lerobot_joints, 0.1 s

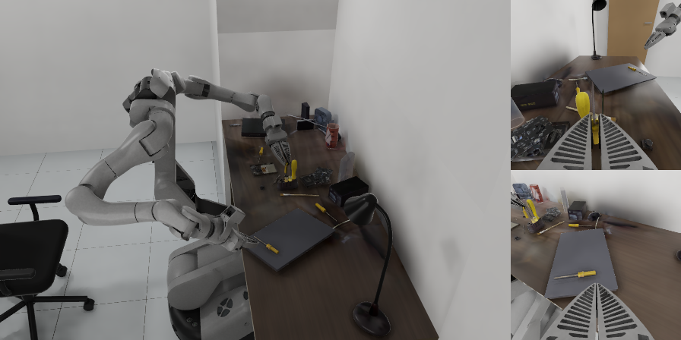R joints -150 -24 66 -141 32 -38 55, 287 -401 141, 66 35 -67, 47 -88 0, 0. L joints 59 66 42 -86 -44 -5 -63, 505 132 111, 17 -88 -44, -98 -17 -3, 12. Camera 122 -1543 1239, 12 82 -56, 99 -14 0
{"right_j1.pos": -150.0, "right_j2.pos": -23.7, "right_j3.pos": 65.9, "right_j4.pos": -141.1, "right_j5.pos": 31.9, "right_j6.pos": -37.8, "right_j7.pos": 54.5, "right_grip.pos": 0, "left_j1.pos": 58.6, "left_j2.pos": 65.5, "left_j3.pos": 41.7, "left_j4.pos": -85.8, "left_j5.pos": -43.7, "left_j6.pos": -5.0, "left_j7.pos": -62.6, "left_grip.pos": 10}

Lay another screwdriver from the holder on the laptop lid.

{"right_j1.pos": -150.0, "right_j2.pos": -23.7, "right_j3.pos": 65.9, "right_j4.pos": -141.1, "right_j5.pos": 31.9, "right_j6.pos": -37.8, "right_j7.pos": 54.5, "right_grip.pos": 0, "left_j1.pos": 55.2, "left_j2.pos": 66.8, "left_j3.pos": 41.6, "left_j4.pos": -89.5, "left_j5.pos": -37.6, "left_j6.pos": -5.0, "left_j7.pos": -62.7, "left_grip.pos": 0}
